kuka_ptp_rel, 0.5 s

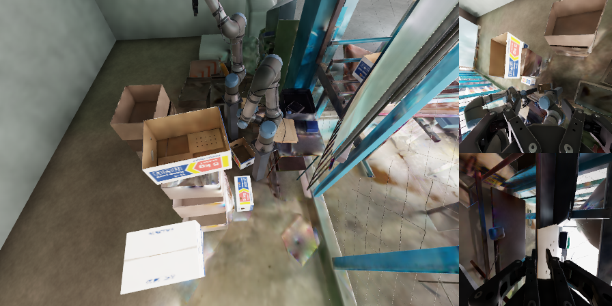R joints 39 -102 -153 -70 66 73, 166 -119 19, 81 -31 -49, 46 -18 87, 25. L joints 40 -92 -32 -162 118 -45, -166 515 697, -23 -47 -85, 11 86 -51, 88. Camera -566 -970 1300, 19 49 -85, 91 -42 -4

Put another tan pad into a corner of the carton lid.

R: PTP_REL {A1 0.32, A2 2.42, A3 1.25, A4 -7.68, A5 -0.75, A6 2.03}
R: GRIP(24.6)
L: GRIP(87.6)
